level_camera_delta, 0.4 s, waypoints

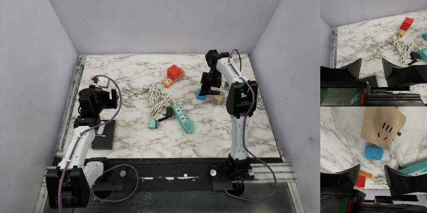R 244 894 623, 2 100 -1, -20 0 -98, 82. L -241 777 504, 21 35 91, 97 0 -23, 68. Camera 960, 0 87 49, 100 0 0

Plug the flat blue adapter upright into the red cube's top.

R503550495498506493501 L500500500500500500501
